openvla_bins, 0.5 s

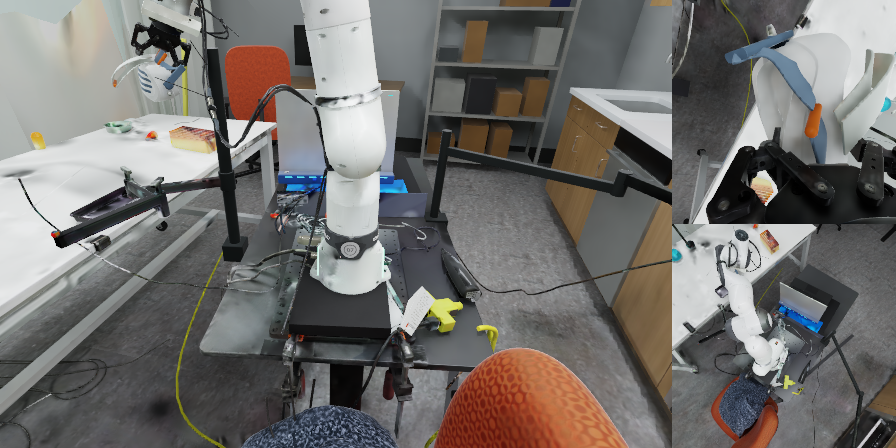R -502 -428 1087, -44 79 44, -86 -22 -47, 79. Camera 563, 1 -88 -48

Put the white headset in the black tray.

83 162 127 125 154 146 113
